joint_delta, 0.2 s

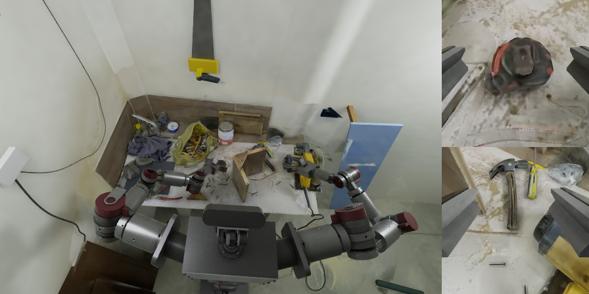R joints 115 -34 -106 -97 67 52 -4, 501 -334 224, 62 44 -65, 57 -82 0, 59. L joints 31 85 14 -59 -17 44 -90, 555 80 72, 63 -25 -74, -40 -91 -4, 80. Camera -183 17 1441, 53 4 -85, 6 -100 -1

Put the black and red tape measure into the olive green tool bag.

R497499500502496495502501 L484529530575399441574501
